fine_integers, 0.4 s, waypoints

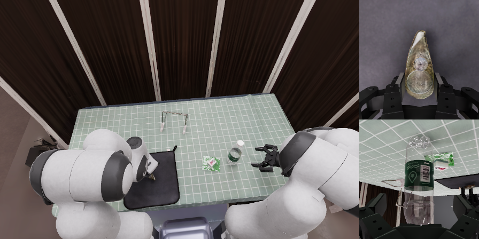R 338 -355 146, 38 78 -50, -90 44 1, 85. L 314 212 40, -1 0 -100, -80 60 1, 35. Camera -85 20 1101, 57 0 -82, -2 -100 -2
33788,-35498,14608,-11440,18451,6644,8465,31413,21194,3951,13942,-28044,-101,3494

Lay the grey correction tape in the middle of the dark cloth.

33794,-35499,14610,-11470,18475,6661,8454,32039,20902,2957,14090,-28007,-64,0
